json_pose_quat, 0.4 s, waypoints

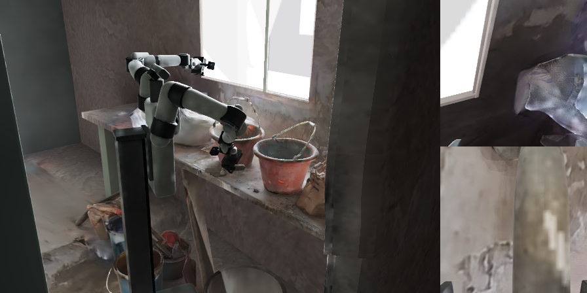R 354 38 77, 30 45 -84, 67 53 52, 59. L 414 615 463, 65 60 -47, -33 -33 -88, 53. Camera -366 -1569 827, 35 87 -34, 93 -38 0
{"right": {"position": [0.354, 0.038, 0.077], "rotation": [0.044, 0.397, 0.874, 0.277], "gripper": 0.059}, "left": {"position": [0.414, 0.615, 0.463], "rotation": [0.471, -0.789, 0.334, -0.211], "gripper": 0.053}}

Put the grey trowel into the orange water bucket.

{"right": {"position": [0.364, 0.051, 0.060], "rotation": [0.049, 0.396, 0.870, 0.288], "gripper": 0.061}, "left": {"position": [0.415, 0.615, 0.463], "gripper": 0.054}}
